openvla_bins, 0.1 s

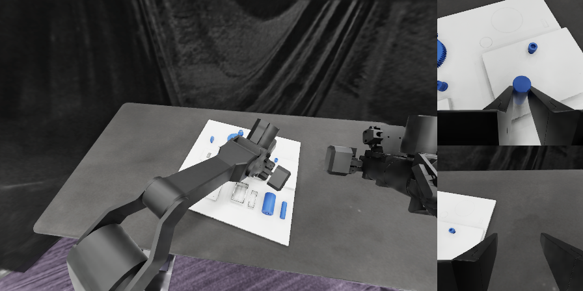R 340 32 466, 13 -15 98, 99 11 -11, 46. L 134 63 592, 40 14 91, 77 49 -41, 13. Camera 555, -1 -64 -77

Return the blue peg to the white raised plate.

128 128 128 128 128 128 138 128 129 129 128 127 129 0
